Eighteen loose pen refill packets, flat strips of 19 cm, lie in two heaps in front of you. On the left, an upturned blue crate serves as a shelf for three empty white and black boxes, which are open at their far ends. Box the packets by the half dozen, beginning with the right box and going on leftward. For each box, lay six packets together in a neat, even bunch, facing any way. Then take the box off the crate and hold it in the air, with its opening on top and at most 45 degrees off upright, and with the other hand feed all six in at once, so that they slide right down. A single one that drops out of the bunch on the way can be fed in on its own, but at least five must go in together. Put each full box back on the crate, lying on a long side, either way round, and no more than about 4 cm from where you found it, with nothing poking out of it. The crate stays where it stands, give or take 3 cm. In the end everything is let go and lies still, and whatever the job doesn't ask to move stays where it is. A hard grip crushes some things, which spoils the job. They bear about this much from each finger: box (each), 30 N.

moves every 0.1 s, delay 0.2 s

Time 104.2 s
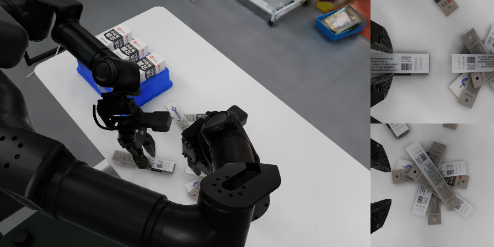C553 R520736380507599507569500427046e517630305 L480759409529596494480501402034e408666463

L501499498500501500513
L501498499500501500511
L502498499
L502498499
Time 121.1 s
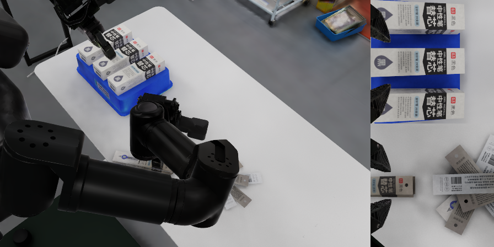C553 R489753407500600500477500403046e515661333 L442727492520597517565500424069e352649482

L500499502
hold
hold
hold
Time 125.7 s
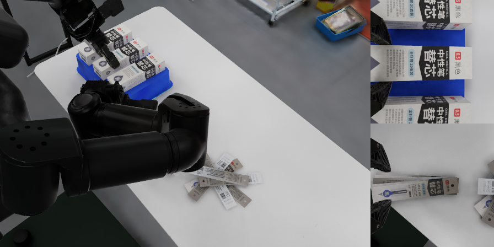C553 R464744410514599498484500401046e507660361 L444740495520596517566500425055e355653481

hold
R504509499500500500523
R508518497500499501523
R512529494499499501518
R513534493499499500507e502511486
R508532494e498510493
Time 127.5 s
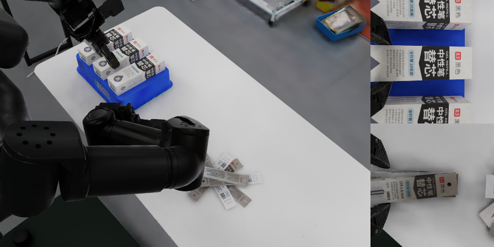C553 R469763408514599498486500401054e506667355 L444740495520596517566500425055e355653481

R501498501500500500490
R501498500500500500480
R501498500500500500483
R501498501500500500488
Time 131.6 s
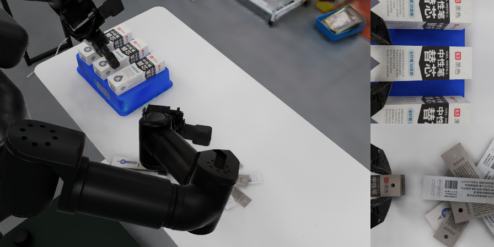C553 R492761405500600500487500401034e514663331 L444740495520596517566500425055e355653481

R499501498
R499501498500500500514
R499501498500500500507
R499501499500500500505
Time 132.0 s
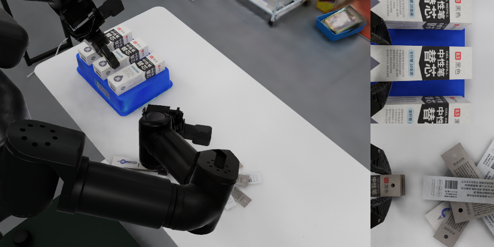C553 R491761405500600500486500401035e514663331 L444740495520596517566500425055e355653481

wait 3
R500501501
R500502501
R500502501500500500482
R500501501500500500482
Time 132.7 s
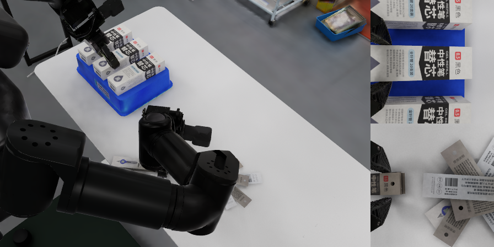C553 R491762405500600500486500401041e514663331 L444740495520596517566500425055e355653481

R499502500500500500485
R499502498499500500489
R499502498499500500489
R499502498500500500489e498504497
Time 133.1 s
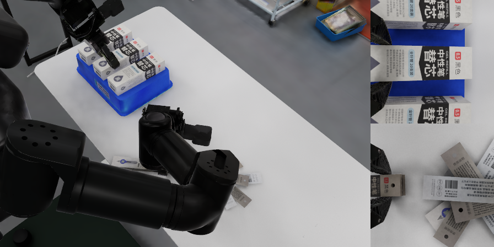C553 R491761405500600500486500401034e514663331 L444740495520596517566500425055e355653481

R499502498e498504496
R499502498
R499502498
R499502498
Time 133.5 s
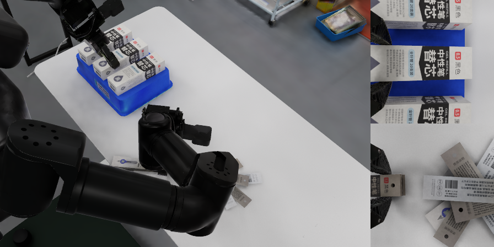C553 R491761405501600501486501401034e513663330 L444740495520596517566500425055e354653481

R500490498501497497490 L499489499
R501478499502495493490 L499477499501500499500
R507458507505492487490 L504457502505499495500
R514445515508490484490 L509442504507499492500
R519438520509488482490 L529449496513500486500
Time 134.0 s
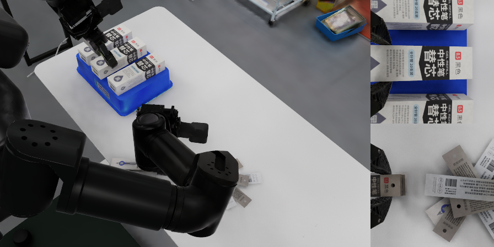C553 R492754405510599503492503400034e515660330 L442733493520596519566501425055e352651481

R523436522508488480490 L547461491518499480500
R524434523509488480490 L554479476518500479500
R524434524509488480490 L555488475519500479500
R525434523509488480490e507458504 L557494470518501480500
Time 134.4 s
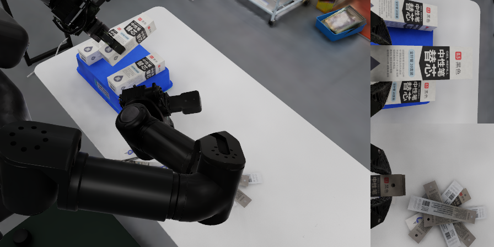C553 R500729412534592517512514402034e518649331 L458717492541581541568502427055e351653480

R525435524509488480490e505456502 L554496470516501480500e532547487
R525432526509488480490 L548502471516500480500e529552480
R523433526508489480490 L540511474516499480500
R521432528508489480490 L530522475517499481500
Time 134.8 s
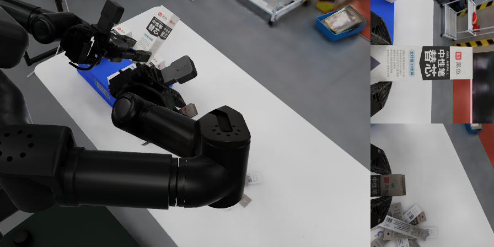C553 R510705421553578534532518407034e520635332 L480713483562550560569501427055e360668475

R519433529508489481490 L522529475517499482500
R518432530509488481490 L517532476515499484500
R518430531510488480490 L516530478514499485500
R517430531510489480490 L518522479512499487500e524536453
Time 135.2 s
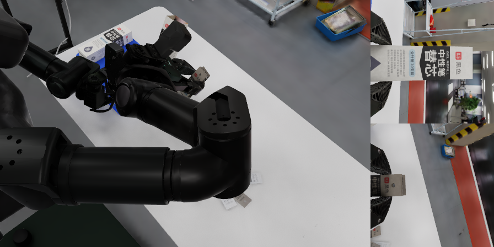C553 R517680432564558550552515416034e520624330 L491720474571514569570500429055e370686462

R516431531509490480490e495475494 L520518478510499489500e527530452
R509436538509490481490 L518509483506498492500
R502442544508490482490 L517503486504499496500
R489462548506492486490 L511496494502499497500
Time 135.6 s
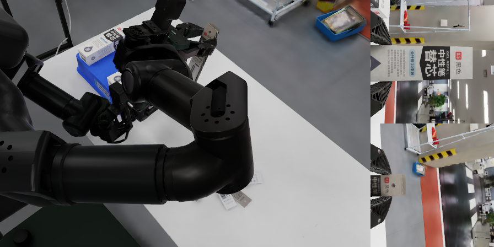C553 R522655445567533566568508427034e518615330 L498728464571493570570499429055e379698447

R480475549505495490490 L504496500
R475491544503497494490 L501496503
R477496538502498497490 L501496502
R480498530502498498490 L501495502e497503496
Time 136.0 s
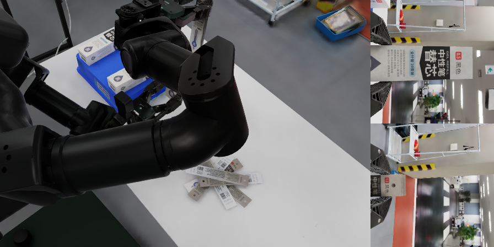C553 R517646463566520573574501433034e515611343 L501728462571491570571499429055e384700442

R484497524502498498490 L501495502e497503496
R491497514 L500498501
R496496506 L501498500
R499495501
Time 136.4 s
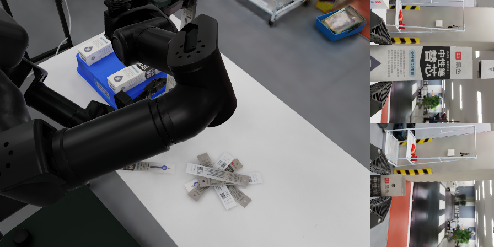C553 R511647473565518574575500434034e513611354 L501727463570490571571498430055e383700441

R499496501
R499496501
R499497501
hold
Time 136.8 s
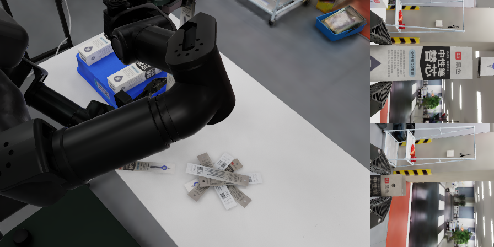C553 R510646473565517574576500435034e512611355 L501727463570490571571498429055e383700441

hold
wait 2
R498508502
R496517503
R495535499
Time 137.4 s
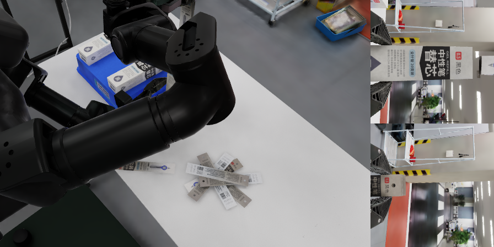C553 R510645473564516575576501435034e512613356 L501727462570490571571498429055e383700441

R496547495
R496556493
R496558493
R495556493
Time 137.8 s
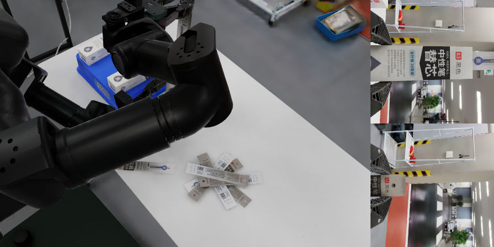C553 R508660473564515575576501435034e512621359 L501727462570490571571498429055e383700441

R496555493
R496547494e499536503
R497541494e499534500
R498530495
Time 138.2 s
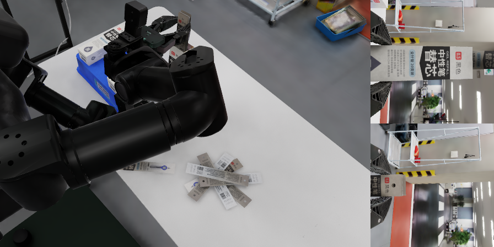C553 R506679471564515575576501435034e512632362 L501727462570490571571498429055e383700441

R499523496
R500512498499500500515
R500506499499500500515
R500501500500500500513e501505497
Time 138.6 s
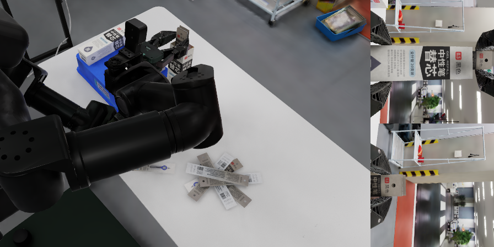C553 R505688469564517575576501435035e511640362 L501727462570490571571498429055e383700441

R500501500500500500506e501505497
R501502499
hold
hold
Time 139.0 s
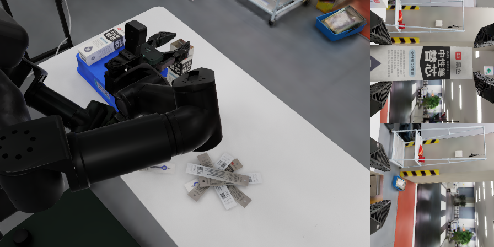C553 R505688469564516575576501435048e512641361 L501727462570490571571498429055e383700441

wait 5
R506492495
R513484490
R526481478497501502500 L491496503
R534483468495500504500 L483492505
R531497458490502509500e518482443 L469488510
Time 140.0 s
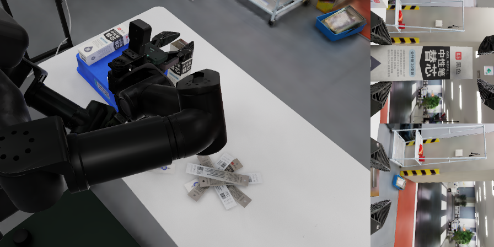C553 R510685465564520574576500435048e515638354 L500726462570490570571498429055e380700443

R522513453486503513500e512487444 L462484510
R496523459485505517500 L460483510e455493516
R479529465484507518500 L462484509e456493511
R465532471483506518500 L465487510
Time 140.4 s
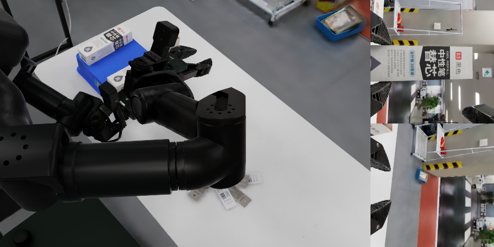C553 R519691446562545564571501430048e520632338 L487719466570489570570498429055e369697450

R466533471483507518500 L470488510
R464534472484508519500 L476490507
R464537471484509519500 L480493506
R463538472488514517500 L489496503e485499497
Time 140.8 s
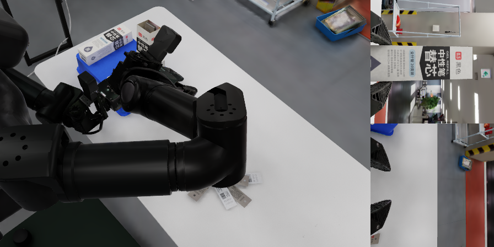C553 R506706433552575542562501422048e519633339 L476714470570490570571498429055e357694453

R464539473492518515500 L495499502e490502494
R461542473494521515500e491525526 L497502502
R461542473495523514500e489525528
R463540474496522512500
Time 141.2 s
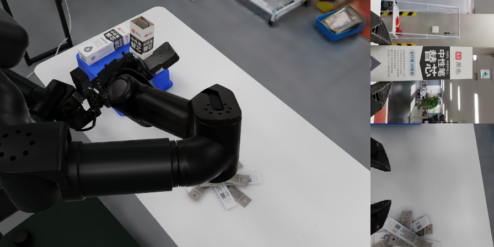C553 R492721423540589520539503408048e517641346 L473713470570490570571498429055e353693454

R463540473495522512500
R468536476496520511500
R471531480497517509500
R476526482497514507500e489516512 Le496503494
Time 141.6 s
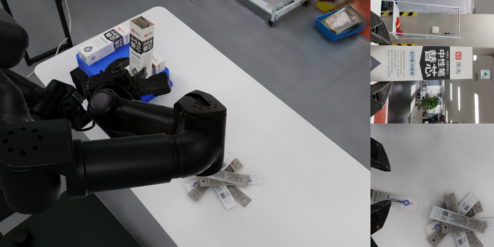C553 R479735414529596505508503400048e513651355 L473713471570490571571498429055e352693453

R479522485497512506500e491511511 Le496504494
R490511492498506503500
R496504497
hold
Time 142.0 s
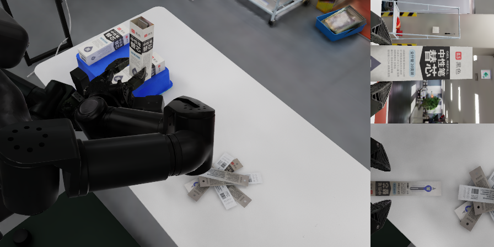C553 R471743408521598498491500400048e509657358 L473713471570490571571498429055e352694452

hold
hold
hold
hold
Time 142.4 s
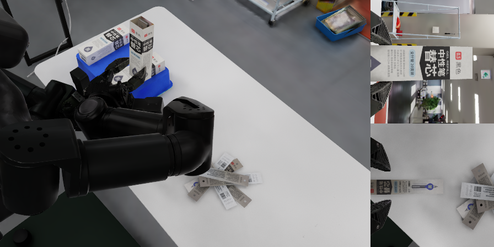C553 R471743408521598498491500400048e509658358 L473713471570490571571498429055e352694452

hold
R508506499
R516511498
R527518495
R532521495e510494479
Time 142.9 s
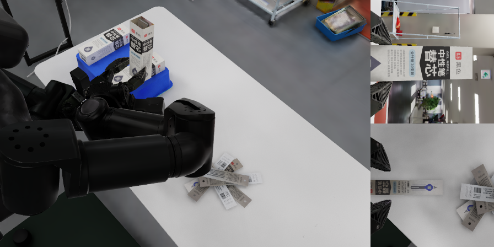C553 R474745408521598498492500400048e510658356 L473713471570490571571498429055e351694452

R533523494e509493483
R533519497
R526519496
R518520495
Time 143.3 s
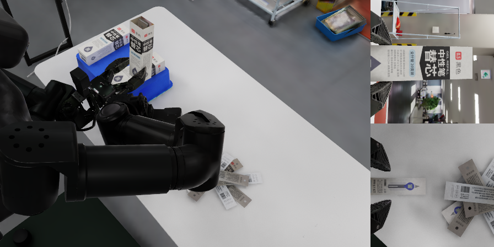C553 R486754407521598498492500400048e513658349 L473713471570490571571498429055e351694452

R510517496
R506514497
R502509498
R500505498
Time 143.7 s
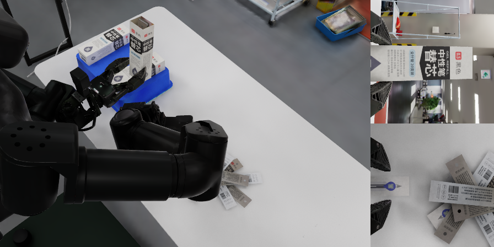C553 R491760406521598498491500400048e513659345 L473713471570490571571498429055e351694452

R500502499500500499480
R500501499500500499480
R500500499500500500484
R500500499500500500494
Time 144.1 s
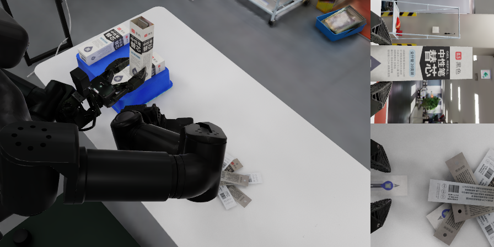C553 R491762406521598498491500400034e513660345 L473713471570490571571498429055e351694452

R500500500500500500495
R500500500500500500495
R500500500500500500495
R500488500502498497505
R501476501503496494500
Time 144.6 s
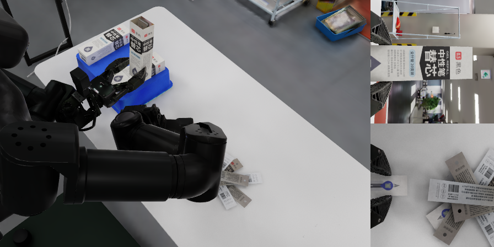C553 R491762406521598498491500400033e513659346 L473713471570490571571498429055e351694452

R506459508504492490500
R512448515506490486500
R518440523507488484500
R521439524507488484500
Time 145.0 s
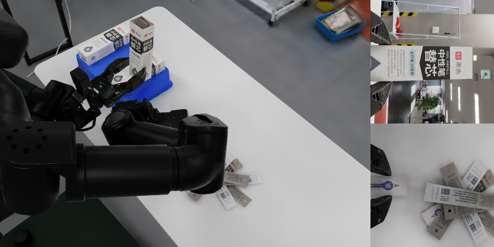C553 R493747408534594506500506400033e514651349 L473713471570490571571498429055e351694452

R524437528508488483500
R524438527507488483500e496440517
R524438527507488483500e492438515
R525434528508488482500 Le497503495
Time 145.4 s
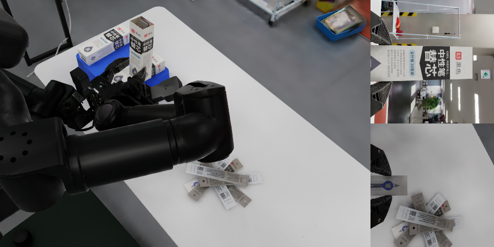C553 R502721419553581523522513403033e514630355 L473713471570490571571498429055e351694451

R524435528508488482500 Le497503495
R523436527507488482500
R523437526507489483500
R524436527507489483500e486453488
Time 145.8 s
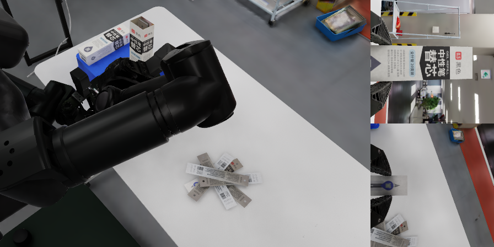C553 R510699429564566539539515409033e511612356 L473713471570490571571498429055e351695451

R524435526508489483500e486456484 L509505495499500502500
R524434526508489482500 L517510490497500503500
R524436525507489483500 L524511486496500503500
R524436526507490483500 L527513485496501504500
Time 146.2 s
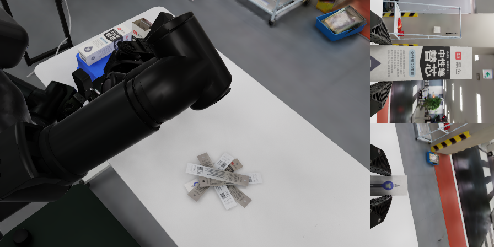C553 R518675440569546556557513419033e507596350 L476715469570493571571499430055e354696449

R516439533508491483500 L528513485495501504500
R508445541507491484500e494491500 L527513486495500504500
R493465546505492489500e495501517 L527513485496500504500e521511482
R483479548504495493500 L527513485496501504500e521510482
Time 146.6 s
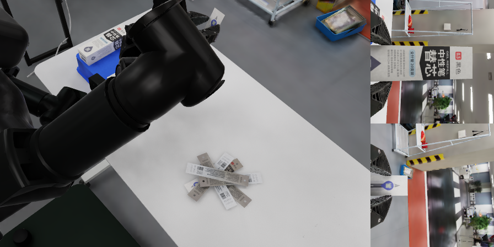C553 R524652453568524569571504430033e503589348 L486720463570502571571498430055e362700445

R475494544502496495500 L521511489496500503500
R477499538502498497500 L517509492497500503500
R482501530501499499500e500517523 L510504497
R484501525501498499500e504518516 L504501500
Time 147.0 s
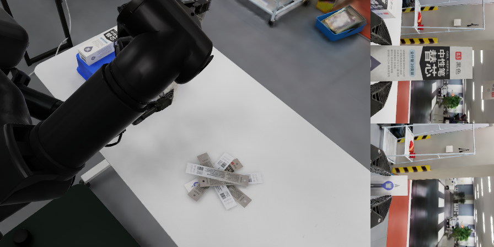C553 R516648471566516574575501433033e500591358 L496725457571509570570498429055e369703440

R492500513
R496500505
hold
hold
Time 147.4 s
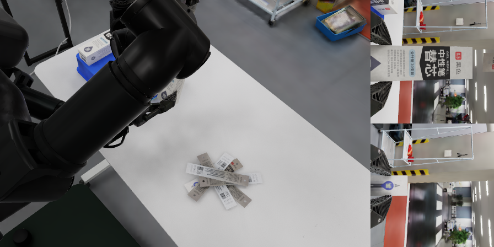C553 R513648476565515575575501434033e500594363 L496726457571510570570499429055e370703439

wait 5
R498508497
R496515494
R493532490
R491541489e509529512
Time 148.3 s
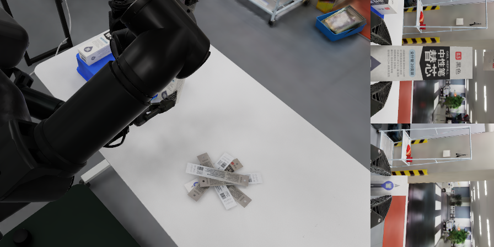C553 R512651475565514575575502434033e501598365 L496726457571510570570498429055e370703439

R489550487e511537513
R490552486
R490550487
R491548488
